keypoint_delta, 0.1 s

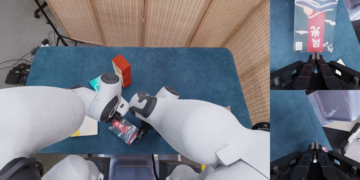R 24 804 56, -40 76 -50, -42 -64 -64, 1. L -118 792 152, -9 96 -27, -51 -28 -81, 1. Camera 862, 1 93 38, 100 -1 0

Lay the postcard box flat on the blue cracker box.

R494490503496500503500506508 L501503492504498495500496488
